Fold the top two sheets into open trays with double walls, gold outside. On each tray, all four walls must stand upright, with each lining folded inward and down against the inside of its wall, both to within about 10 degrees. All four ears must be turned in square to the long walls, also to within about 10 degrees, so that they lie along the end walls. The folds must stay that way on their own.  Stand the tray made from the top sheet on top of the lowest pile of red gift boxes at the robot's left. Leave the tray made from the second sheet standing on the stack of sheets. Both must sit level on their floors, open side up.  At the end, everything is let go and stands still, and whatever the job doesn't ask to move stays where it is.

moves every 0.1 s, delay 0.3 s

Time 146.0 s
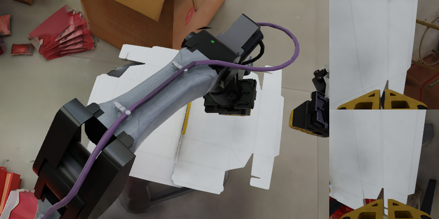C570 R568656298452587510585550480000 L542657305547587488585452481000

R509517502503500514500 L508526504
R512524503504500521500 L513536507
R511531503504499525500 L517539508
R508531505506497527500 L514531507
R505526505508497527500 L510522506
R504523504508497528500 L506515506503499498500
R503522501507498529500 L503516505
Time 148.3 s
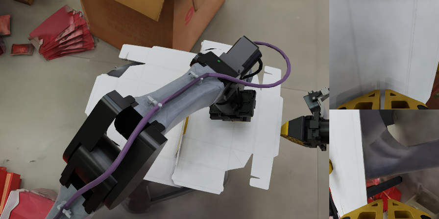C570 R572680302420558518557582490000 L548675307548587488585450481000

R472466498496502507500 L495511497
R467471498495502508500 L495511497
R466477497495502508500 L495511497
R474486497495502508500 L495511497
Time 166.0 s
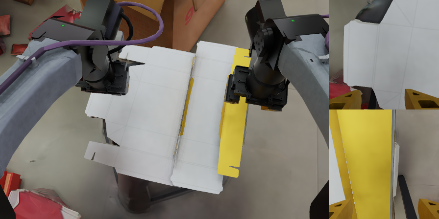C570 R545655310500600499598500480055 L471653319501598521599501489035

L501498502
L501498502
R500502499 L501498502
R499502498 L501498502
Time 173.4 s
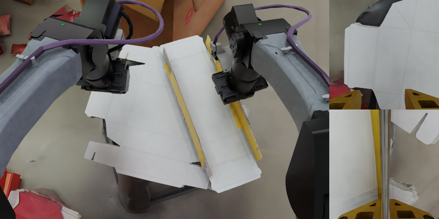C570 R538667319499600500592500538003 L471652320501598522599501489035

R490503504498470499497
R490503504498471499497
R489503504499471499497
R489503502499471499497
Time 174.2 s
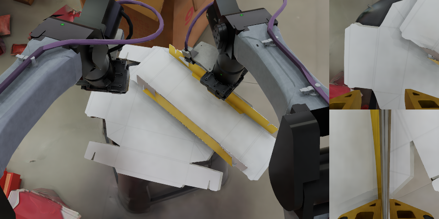C570 R531667323499600500561500579003 L471652320501598522599501489035

R489504498498472499497
R492504500499478499497
R495507498499483499497
R496509498498486499497
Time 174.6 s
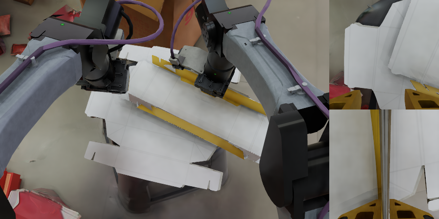C570 R527667325499600500539500592003 L471652320501598522599501489035

R498509498498489499497
R499511499498492499497
R499512499499495500497
R500512500500496500497
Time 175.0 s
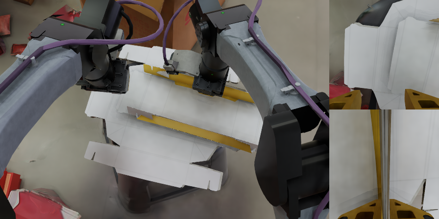C570 R525668325500600500527500596003 L471652320501598522599501489035

R500511500500496500497
R500511500500497500497
R500511499499497500497
R500511499
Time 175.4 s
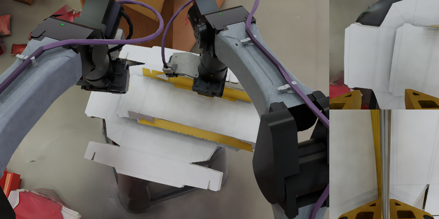C570 R525669325500600499525501597003 L471652320501598522599501489035

R500510499
R500510499
R500508499
R500506499
R500503500
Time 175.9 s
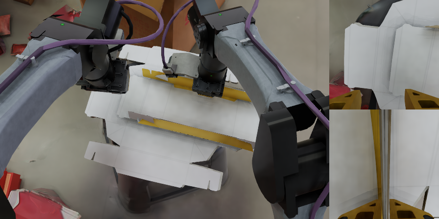C570 R525670325500600499524501597003 L471652320501598522599501489035

hold
hold
hold
hold
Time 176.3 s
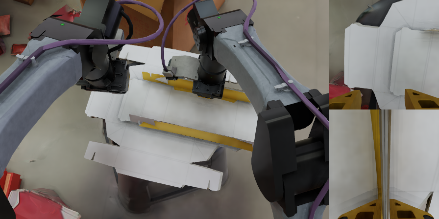C570 R525672324500600499522501597003 L471652320501598522599501489035

hold
R500500499500500500532
R500500499500500500532
R500500499500500500521
hold
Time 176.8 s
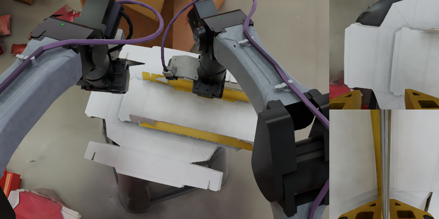C570 R525672324500600499522501597012 L471652320501598522599501489035

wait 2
R500496500
R500492501
R500483501
R500474501
R500462501
R500454500
R501452497
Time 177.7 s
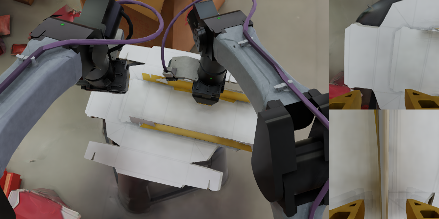C570 R525671324500600498522502597033 L471652320501598522599501489035

R502453494
R502458493
R503463492
R505473490498503500500
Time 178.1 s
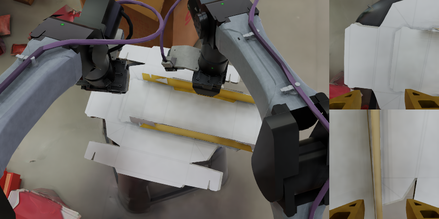C570 R524661326499600500522500597033 L471652320501598522599501489035

R507480489497505500500
R512484487497511502500 L506501496499507500500
R516485486497517504500 L512501493498514499500
R519486484497521506500 L517502489498520499500
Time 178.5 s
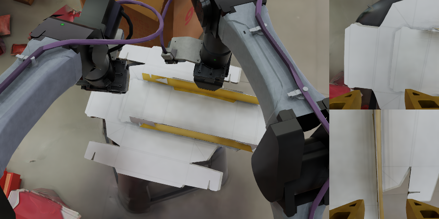C570 R524656326500600499522501597033 L471652320501598522599501489035

R520481488499524509500 L521502487498524499500
R517478493502525510495 L525502484498527498500
R513478495503525511495 L525502483497528498500
R511480495503525511494 L523503482497528498500
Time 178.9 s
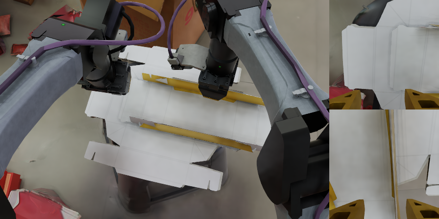C570 R530658320500600491536509593033 L473652319503598521598501478035

R511482494502525511500 L522503481497528498500
R512482495502525511500 L523504480497528498500
R512482495502525511500 L523504479498528497500
R511482495502525511494 L523504478498528497500
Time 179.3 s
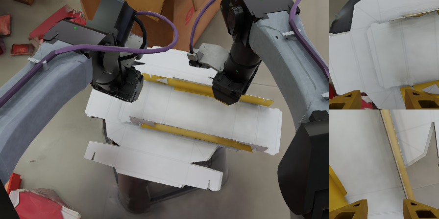C570 R536658316493599490555512583026 L479652317510598519589500455035

R511482495502525511494 L522505477497528497500
R511482496502525511495 L522504477498528497500
R511482496502525511500 L522504477498528497500
R511482496502525511500 L522505477498528496500
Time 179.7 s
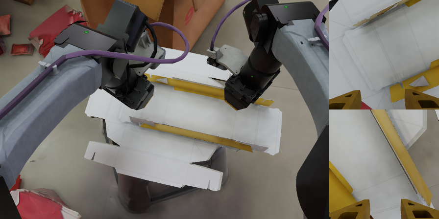C570 R542658313485598490571518568021 L486652314515597516576499435035

R511482495502524511500 L521505476498528496500
R511482496502524511494 L521506476498528496500
R511483496502524511494 L522507476498528496500
R512483496502524511494 L522507476498528496500
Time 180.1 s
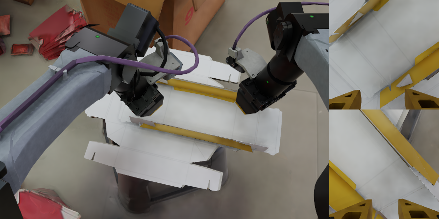C570 R547659309477597491583524550019 L491652311521597513559498419035

R512483496502524511500 L522508476498528496500
R512483497502524511500 L521508476498528495500
R511483497502524511500 L522509476497528495500
R511483497501524511500 L522510477497528495500
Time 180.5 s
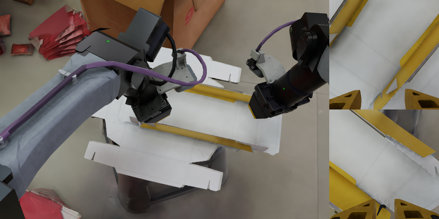C570 R553659305470595493590531530011 L497652307527596509538498407035

R511483497501524512500 L523511477498528495500
R506482501503518510500 L517511482497521496500
R505483501503516509495 L516510483497520496500
R504482501503515508495 L515509485497518496500
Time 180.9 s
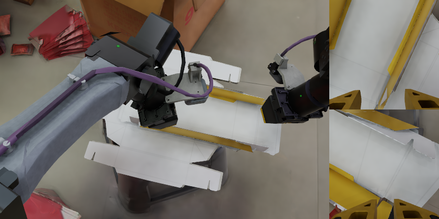C570 R558660302463593497592538509011 L503652303532595504514500401035

R505483500503515508500 L516509485497518496500
R505482501503512507500 L514508487497514496500
R503482502504511507496 L513506488497513496500
R502483502504511507500 L513506489498513496500
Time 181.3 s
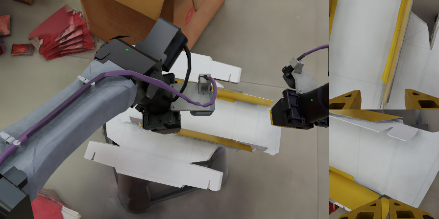C570 R561660300458591500591542496002 L506653300534594500499500400035

R503483501503512507500 L514506488498514496500
R505483501503512507500 L515507487497514496500
R504483502504511506500 L514506489497513496500
R501483503504508505500 L511506490497510497500
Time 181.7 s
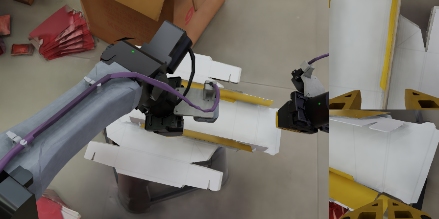C570 R563660299455589503589545488000 L508653299536593498490502401035

R499482504505506504500 L508506491496507497500
R498482505505505504500 L506506491496505498500
R498482505505504504500 L506506491496505498500
R498482505505504504500 L506506492496504498500
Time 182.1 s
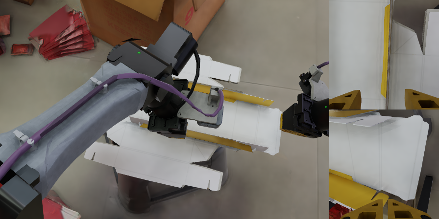C570 R564660298454589504587546482000 L510653298537593496483503402035

R499485504504503503500 L505506492496504498500
R499490502503502502500 L505506492496503499500
R499496501 L503504494497502499500
L501502496
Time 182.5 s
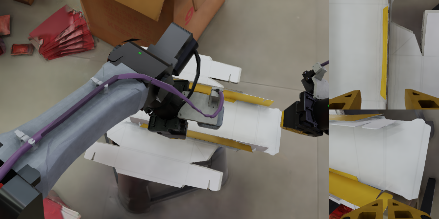C570 R564657299452587509585548481000 L511653298538592494481502402035

L499501498
L498501499
L498501499
L498501499
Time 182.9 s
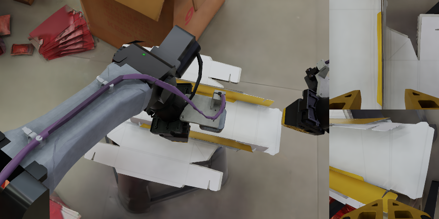C570 R564656299451587510585550481000 L512654296539592492479500402035

L498501499
L498501499
L498501499
L498501499
L498501499
L498501500
hold
L500507502
L501513504
L501523504
L502529504
L502523504
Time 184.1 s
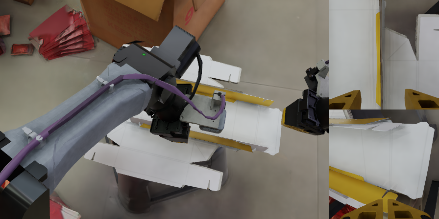C570 R564656299451587510585550481000 L512655296539592491479499402035

L504521507503500498500
L505518510505500497500
L505519509505500497500
L505516508504500498500
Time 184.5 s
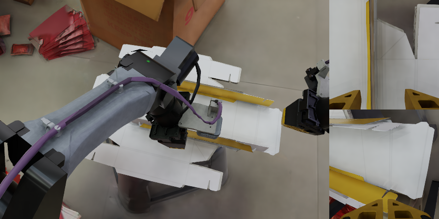C570 R564656299451587510585550481000 L511662294536592487479495402035

L505513508504500498500
L505511509504500498500
L504512508504500498500
L503513506503500498500
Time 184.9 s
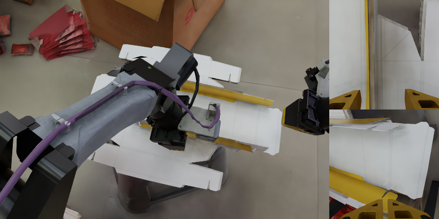C570 R564656299451587510585550481000 L511667295536592488479495402035

L503513506503500498500
L503513506504500498500
L504510506504500498500
L504507506504500498500
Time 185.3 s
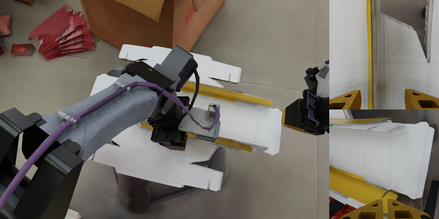C570 R564656299451587510585550481000 L511670295537592488479496402035

L504504507503500498500
L503504507503500498500
L503504506503500499500
L503503506503500499500
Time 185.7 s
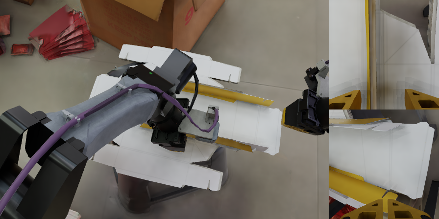C570 R564656299451587510585550481000 L511671295537592489479497402035

L502502505
L501502504
L500502502
hold
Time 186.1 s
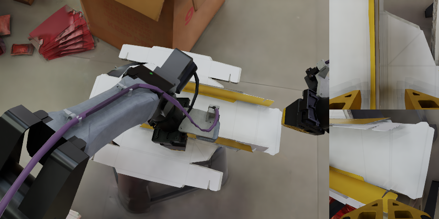C570 R564656299451587510585550481000 L512672296538592490479498402035

hold
L499501500500500500464
L499500500500500500464
L499500500500500500486
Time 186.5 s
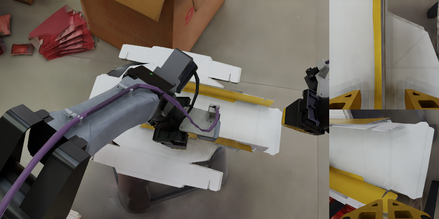C570 R564656299451587510585550481000 L512672297539592491479499402035

hold
hold
hold
hold
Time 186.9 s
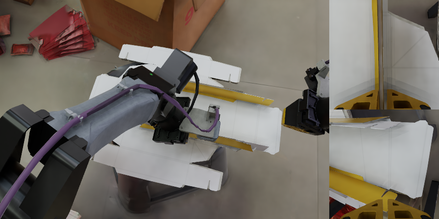C570 R564656299451587510585550481000 L512672297539592491478499402003

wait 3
R506503513500500504500
R513506526501500508500
R512506527501500508500
R511506531502499511500
R507502532503497514500
R504499529503497513500
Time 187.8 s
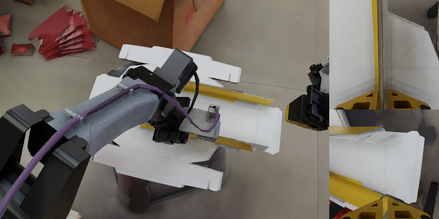C570 R569658305450586511584551479000 L512672297539592491478499402003

R498505525502498510500
R491508521500498508500
R489510528500498507500
R489513532500499506500
